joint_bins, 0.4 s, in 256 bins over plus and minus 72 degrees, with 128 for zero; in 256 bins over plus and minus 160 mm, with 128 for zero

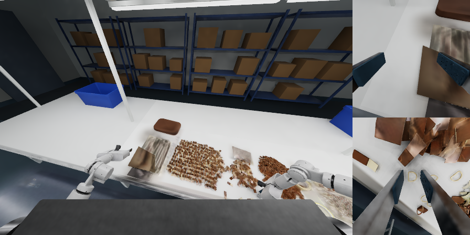R joints -56 21 15 -92 67 53 -10, 248 -564 15, 0 0 -100, 62 -78 0, 30. L joints -82 -87 110 -115 17 63 -21, 509 416 129, 73 2 -69, 0 -100 -3, 94. Torso joints 297. Base. Camera 59 1 830, 78 0 -63, 0 -100 0

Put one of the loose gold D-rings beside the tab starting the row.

127 128 128 128 128 127 128 75 128 128 128 128 128 128 128 255 128 128 128 128
